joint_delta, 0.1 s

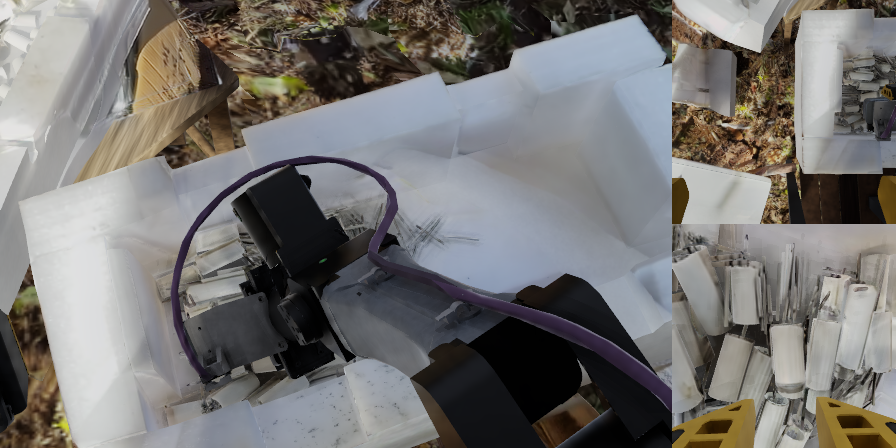R joints 15 105 53 -18 -9 -82, 351 -31 67, 29 24 -93, 94 11 32, 27. L joints 13 78 98 -83 7 11, 279 193 378, 47 -1 -88, 0 -100 2, 93. Camera 67 8 887, 40 -14 -91, -33 -94 0

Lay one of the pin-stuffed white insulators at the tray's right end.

R508530504527504508499
